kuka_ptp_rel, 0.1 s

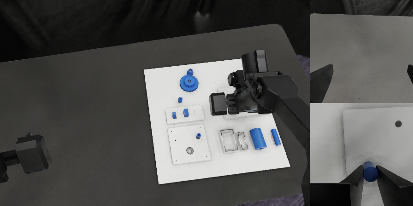R joints -8 110 78 -42 0 0, 410 -308 49, 27 -4 -96, -14 -99 0, 12. L joints 0 71 74 -45 -1 0, 354 253 273, 74 2 -67, 1 -100 -2, 86. Camera 152 -6 757, 41 -8 -91, -22 -98 -1

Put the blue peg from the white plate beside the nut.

R: PTP_REL {A1 0.04, A2 -0.19, A3 0.60, A4 -0.83, A5 0.14, A6 0.09}
R: GRIP(4.0)
